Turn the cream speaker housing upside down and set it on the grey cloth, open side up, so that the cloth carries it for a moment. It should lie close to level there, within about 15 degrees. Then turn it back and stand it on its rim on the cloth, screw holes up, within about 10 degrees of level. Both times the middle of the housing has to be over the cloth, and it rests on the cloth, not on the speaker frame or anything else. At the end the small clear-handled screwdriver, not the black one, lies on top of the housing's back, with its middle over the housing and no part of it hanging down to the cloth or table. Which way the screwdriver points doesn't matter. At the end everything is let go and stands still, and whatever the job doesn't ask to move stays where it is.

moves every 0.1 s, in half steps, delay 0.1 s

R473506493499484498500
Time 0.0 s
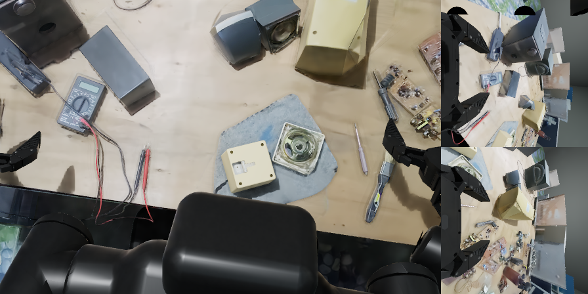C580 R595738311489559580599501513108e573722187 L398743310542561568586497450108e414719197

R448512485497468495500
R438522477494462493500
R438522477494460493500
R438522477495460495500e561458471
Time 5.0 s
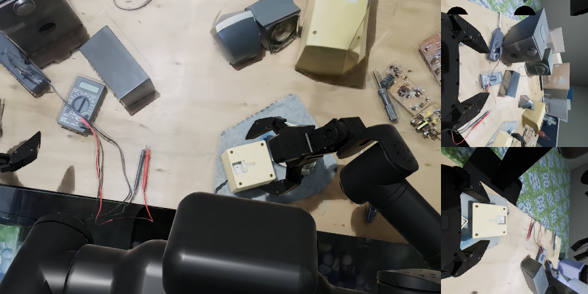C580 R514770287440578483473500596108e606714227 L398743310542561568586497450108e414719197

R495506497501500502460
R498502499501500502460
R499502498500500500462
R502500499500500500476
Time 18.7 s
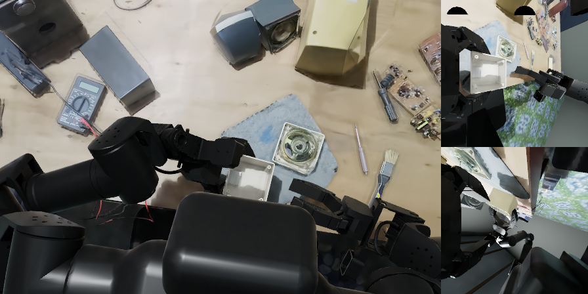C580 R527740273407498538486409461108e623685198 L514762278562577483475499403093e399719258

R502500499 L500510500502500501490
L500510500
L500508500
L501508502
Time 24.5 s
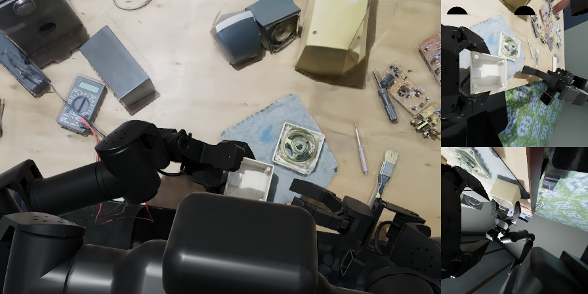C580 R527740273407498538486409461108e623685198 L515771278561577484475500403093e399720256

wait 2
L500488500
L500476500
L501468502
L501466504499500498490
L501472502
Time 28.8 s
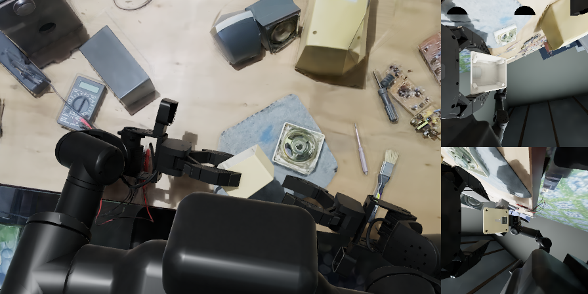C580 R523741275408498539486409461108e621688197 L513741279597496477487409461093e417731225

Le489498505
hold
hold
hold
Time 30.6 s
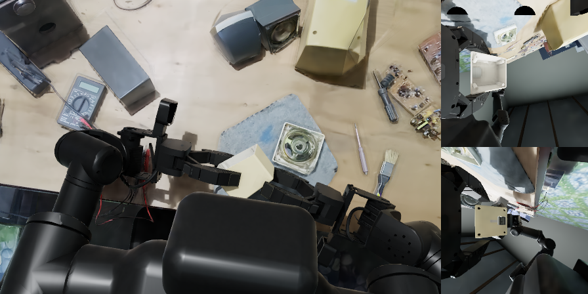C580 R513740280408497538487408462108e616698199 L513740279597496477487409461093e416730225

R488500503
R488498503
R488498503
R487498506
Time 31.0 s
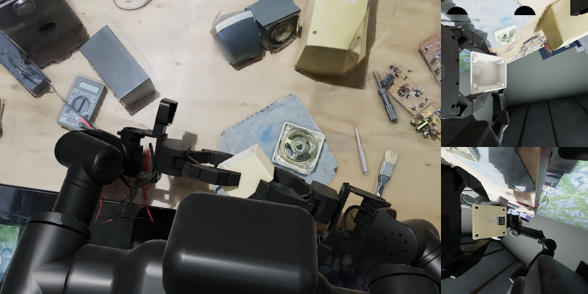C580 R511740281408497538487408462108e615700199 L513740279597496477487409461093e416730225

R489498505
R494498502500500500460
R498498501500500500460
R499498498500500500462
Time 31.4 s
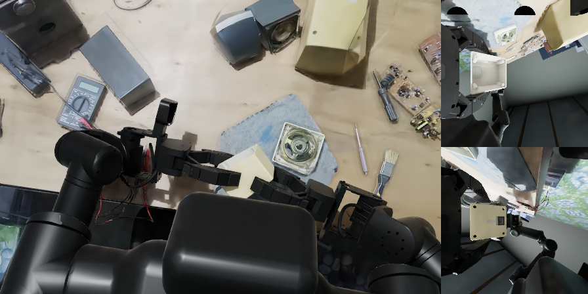C580 R509740282408497538487408462090e614701200 L513740279597496477487409461093e416730225

R499500498500500500476
R500500500500500500475
R500500500500500500475
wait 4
L499500498500502500515
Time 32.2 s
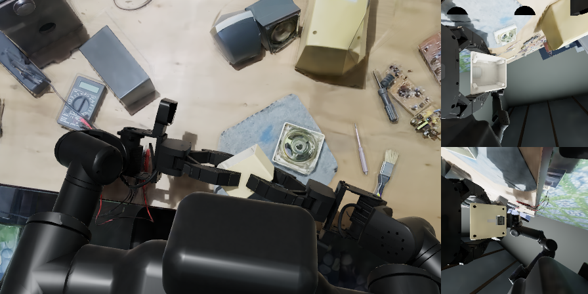C580 R509740282408497538487408462091e614701200 L513740279597496477487409461093e416730225

L499500498500502500515
L500500500500500500513
L500502500500500500507
hold
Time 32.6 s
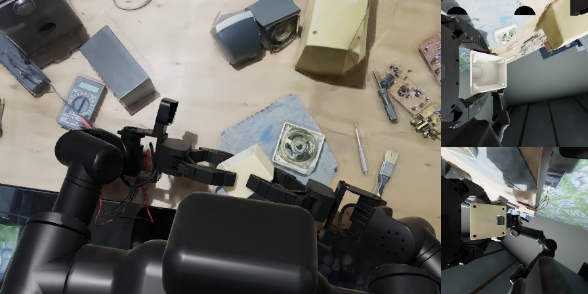C580 R509740282408497538487408462091e615701200 L513740279597495476486409461107e416730225

hold
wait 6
R511500495
R522500490
R528500490
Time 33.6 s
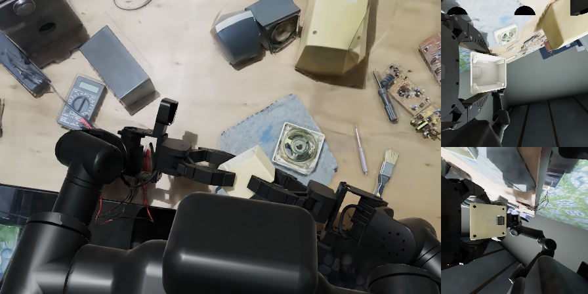C580 R511740280407497538487408462091e616699199 L513740279597495476486409461107e416730226

R530500490
R530502490501500498490 Le483494505
R519502495 Le481494507
R517502495
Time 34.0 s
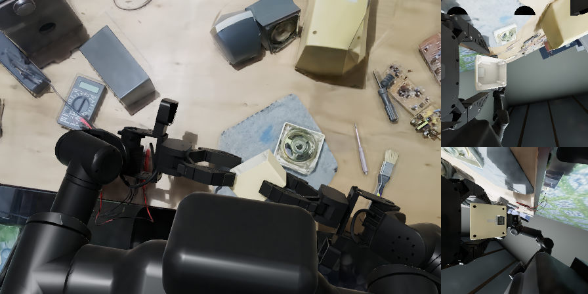C580 R516740279407498538487409461091e618695199 L513740279597495476486409461107e415730226

R525500491498500499490 L501496502
R528504490495502497490 L501496502
R527502491 L499496502
R518506491486502495490 L496496501
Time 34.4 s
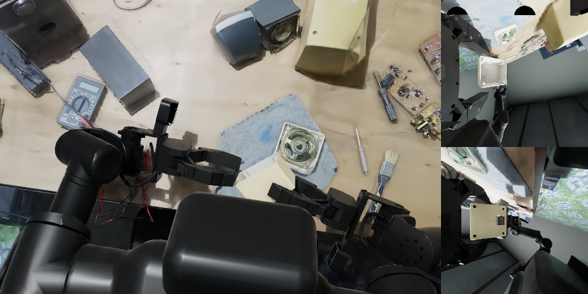C580 R521741277408499538485408463091e621689199 L513740279597495476486409461107e414730227

R511512495475504492490 L494492502e482494503
R501514496468504490490 L490490503e478492504
R494514500464506489490 L490492503
R490512501463506487490 L490488503
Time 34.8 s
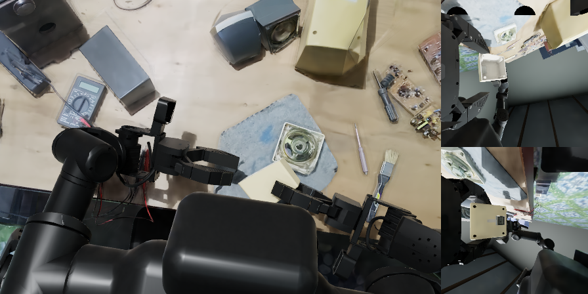C580 R522744277410513541478404482091e625684201 L512739280597495476486409461107e412729227

R489512499464504489490 L490488503
R489512499466504489490 L490490503
R490512501466506489490 L490490503501498502500
R490510503466506489490 L490490503
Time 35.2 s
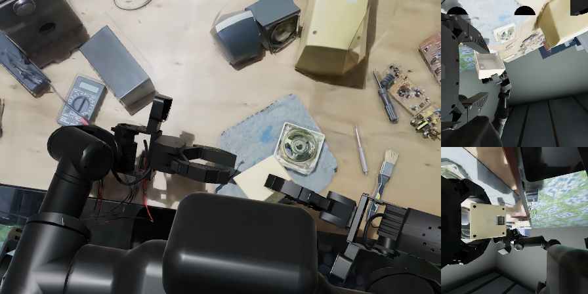C580 R520748277415535539468406514091e627679205 L510736280597496476486409461107e410728227

R490510503466506489490 L490488501e476490504
R488508503466506489490 L490490501e473488507
R488510503466506490490 L490494501
R489508505466506490490 L490496501
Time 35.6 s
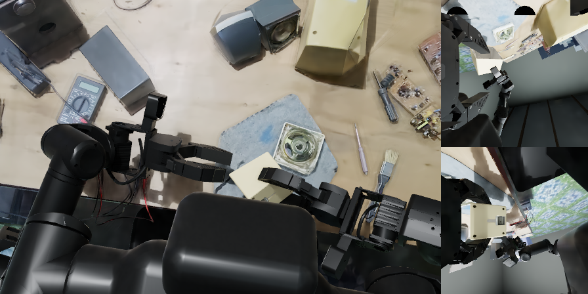C580 R519751277420550532462415537091e628679207 L508734281597496477487409460107e408727228

R487508506466506490490 L488500501
R488506509468508490490 L486504502
R488508509466508490490 L486510504
R486508508466506490490 L485514504e476488504
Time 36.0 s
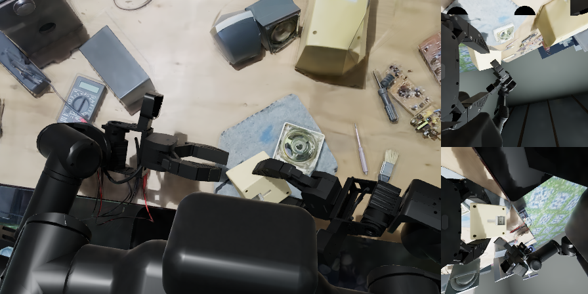C580 R518755277426564521458432560091e625686208 L506734281597496477486409460107e406727228

R486506510468506490490 L486514502e476488504
R488498509482504495490 L491510498
R490498509484504496490 L493508498
R493506504478506494490 L492510500
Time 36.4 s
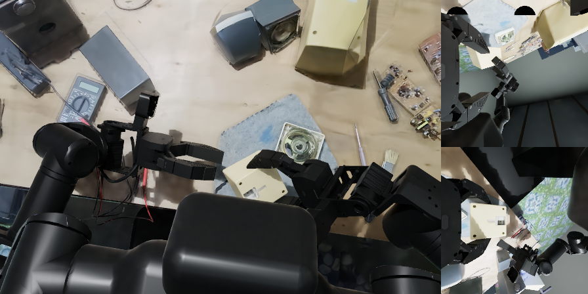C580 R516757277432572509456449574091e621695210 L504736282597496477487409460107e403725229

R489502507480506495490 L492510500
R489502507482504495490 L492510500
R491502506482504495490 L492510500
R491502506482504496490 L492510500
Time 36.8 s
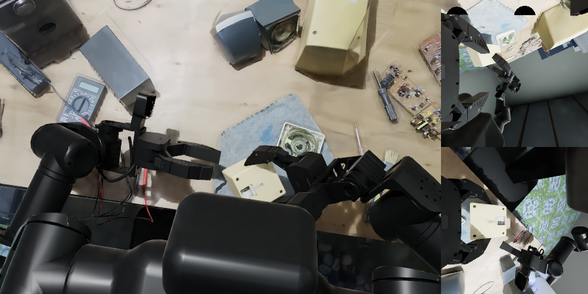C580 R515759277436577499456466583091e616702213 L502737282597496477487409460107e402724229

R493504506484504496490 L494508500
R493504506486504495490 L494506500
R493502504486502495490 L494506500
R493504504484502496490 L494508500
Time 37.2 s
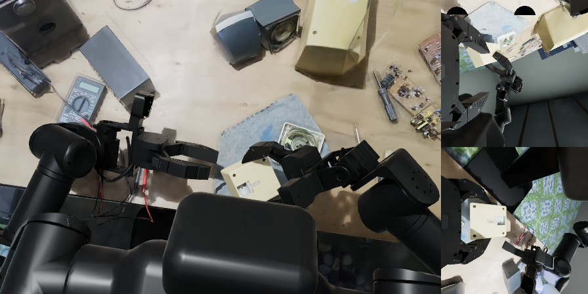C580 R514760277439579492457476587091e613707216 L501738282597496477487409460107e402724229

R493504506485504498490 L494508500
R495502505487504497490 L494508500
R495504503486504495490 L494506500
R495504503486502495490 L494506500
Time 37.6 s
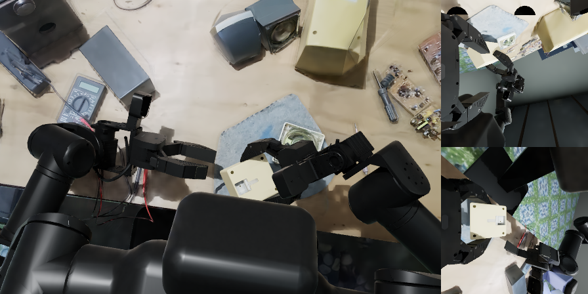C580 R514762278441579484459487590091e609710220 L500739283597496477487409460107e401724229

R495504503486502495490 L494508502
R495504505486504495490 L494508502
R493504504487504497490 L494506500
R495500505493502498490 L496504499
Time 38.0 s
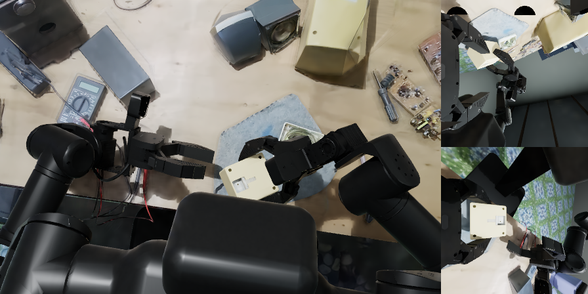C580 R513763278443579477460498592091e606713224 L499740283597496477487409460107e400723230

R499498502
hold
hold
hold
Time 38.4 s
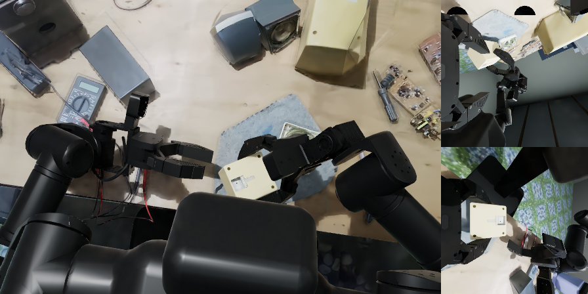C580 R512763278444579476461500592091e605714225 L498741283597496477487409460107e400723230

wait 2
R499524502
R499546504
R498540501
R499522498
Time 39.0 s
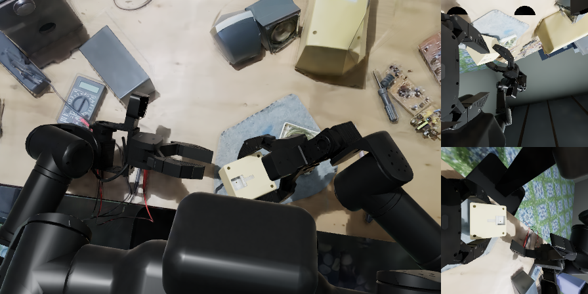C580 R513769279444579476461500592091e604715225 L498741283597496477487409461107e400723230

R498508499499500502518
R498504499499500502518
R498500499501500502516
R500500500500500500508
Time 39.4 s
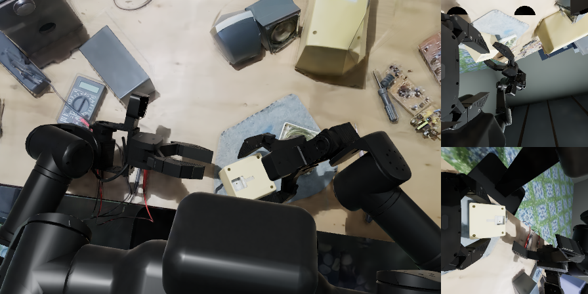C580 R512770279443579476461500592102e604715225 L498741283597496477487409461107e400723230

hold
hold
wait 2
R514482507
R526462512
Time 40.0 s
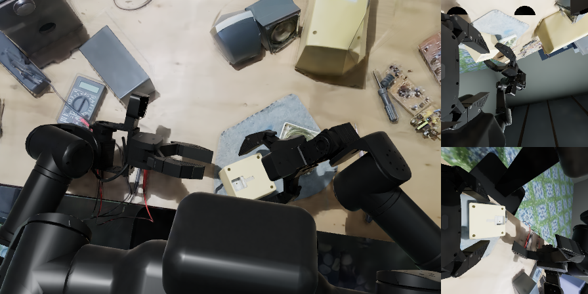C580 R513769278443579475461501592108e605714225 L498741283597496477487409461107e400723230

R532446518
R531442516e533468514
R529430515e536464519
R527422516
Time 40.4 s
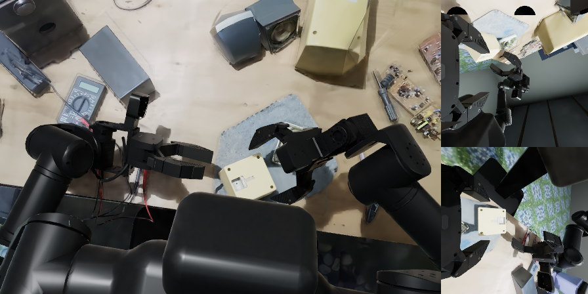C580 R518759281443578475461501592108e609711226 L498741283597496477487409461107e400723230

R513450509
R503484505
hold
hold
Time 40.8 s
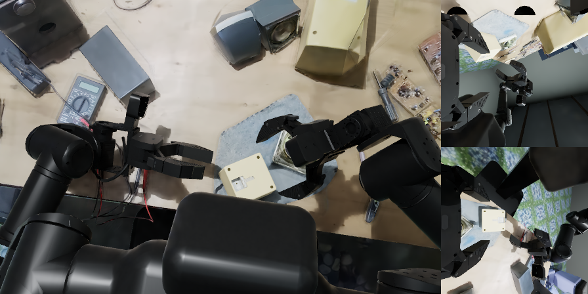C580 R521751282443579476461500592108e612707228 L498741283597496477487409461107e400723230

R519504501500516500460
R538510504501532502460
R548516502500536500460
R548516500498536501461
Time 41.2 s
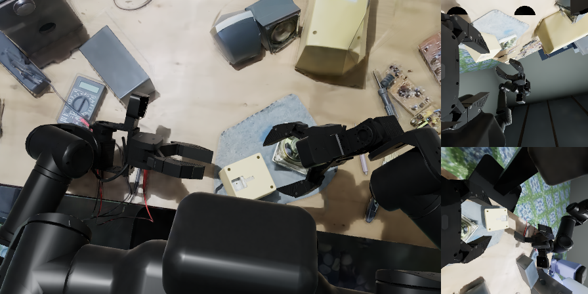C580 R525751284440579485475499597081e615705221 L498741283597496477487409461107e400723230

R548514500498536501477
R549516499498538499487
R548516500498538501495
R545516498498538501500
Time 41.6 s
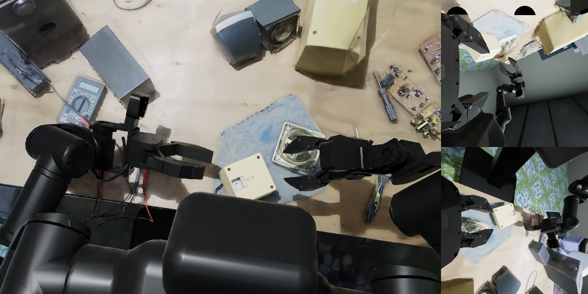C580 R535754285438578502502499600052e617700207 L498741283597496477487409461107e400723230

R545516498498538501500
R544514501499536502500
R546516502499538502500
R548516502500540500500
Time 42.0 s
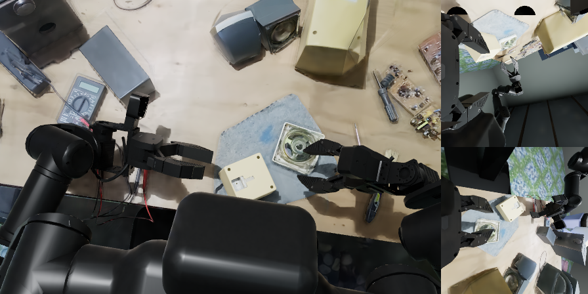C580 R544757287440578518528499596051e613699193 L498741283597496477487409461107e400723230

R546514502500538500500
R546514502499538502500
R547514504501538502500
R547514504500538500500
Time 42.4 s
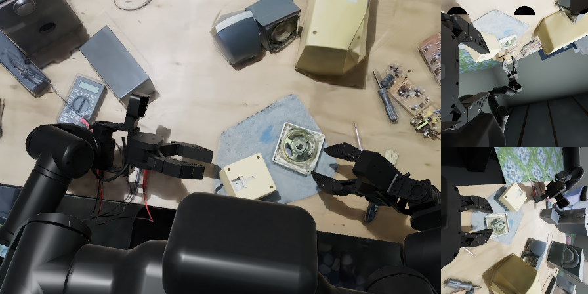C580 R554759288447577534553499585051e604701181 L498741283597496477487409461107e400723230

R546512502498538501500
R547512504500538500500
R547512506500538500500
R547514504501538502500
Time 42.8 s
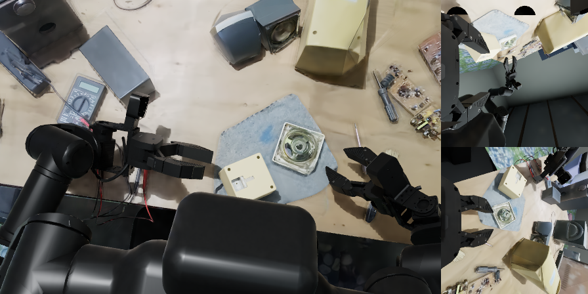C580 R564762289460577549577499564051e591704172 L498741283597496477487409461107e400723230

R547512504501538502500
R546514502501538502500
R526506503500522500500
R524504504500520500500e482506496
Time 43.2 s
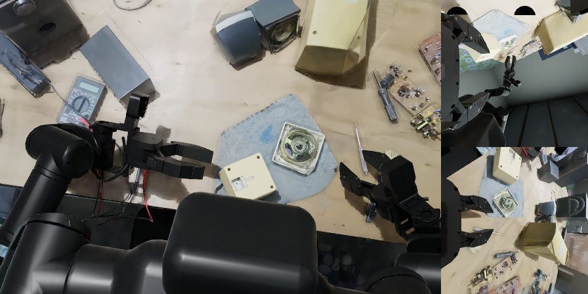C580 R572765290470577557589500546051e582706169 L498741283597496477487409461107e400723230

R529504507502524499500e479508497
R528506503500522500500
R515504502501512502500
R514500505502510501500
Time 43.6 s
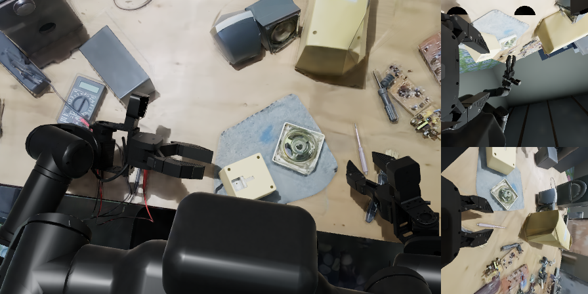C580 R577766291479577560595500533051e577708169 L498741283597496477487409461107e400723230

R518504504500514500500
R515504502500514500500e498502501
R511502503502510499500e504498499
R515504500500508500500
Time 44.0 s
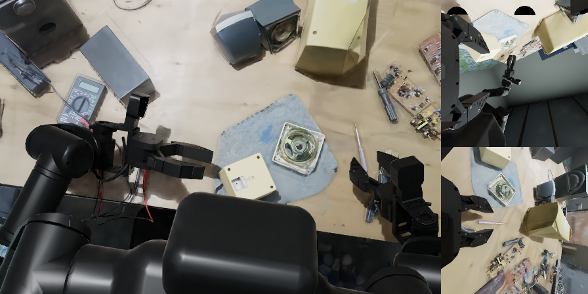C580 R580766291484576562597500525051e575709169 L498741283597496477487409461107e400723230

R513504501500510500500
R513504503500510500500
R506502500e504498501
Re510496499
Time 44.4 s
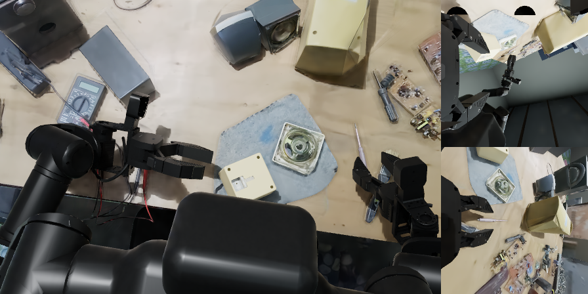C580 R582767291487576563598500519051e574710169 L498741283597496477487409461107e400723230

R504502499
hold
hold
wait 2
R499502502500502500476
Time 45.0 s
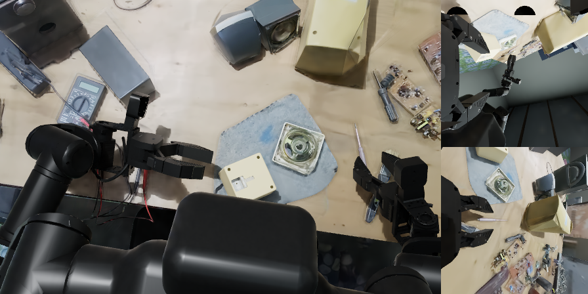C580 R582767291487576563598500519051e575709169 L498741283597496477487409461107e400723230

R497506505500502500476
R496508507500502500481
R496510507500502500492
R494510508e518500505
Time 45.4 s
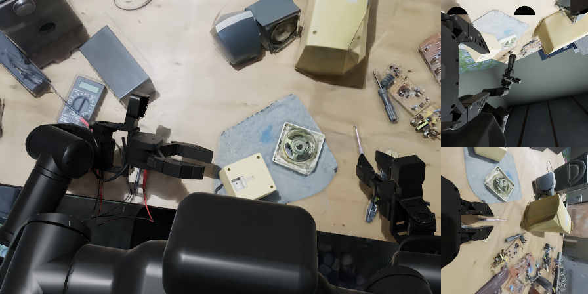C580 R582768292489576563598500518028e575710170 L498741283597496477487409461107e400723230

R493508506e522498506
R495508505
R495512503498502501500
R495510505
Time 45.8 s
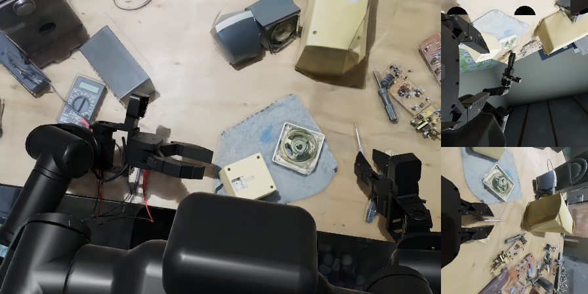C580 R581770294489577563599500517027e577710171 L498741283597496477487409461107e400723230

R497510503e513498503
R499512502e516492500
R499512498
R498512499
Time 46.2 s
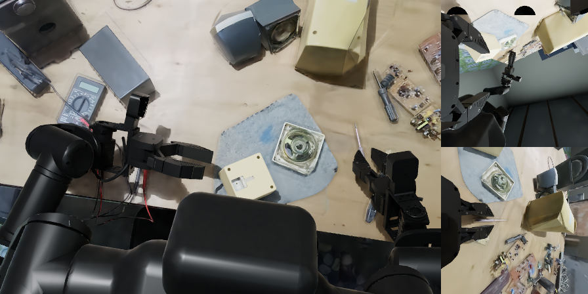C580 R581772295490577563599500516027e579710172 L498741283597496477487409461107e400723230

R498512499
R498512499
R499512498
R499512498e514492498
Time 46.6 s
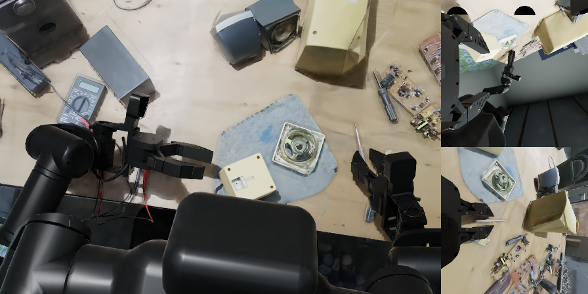C580 R581774295489577563599500516027e580710172 L498741283597496477487409461107e400723230

R499512498e516492498
R499514498
R497514497
R500500500500500500500
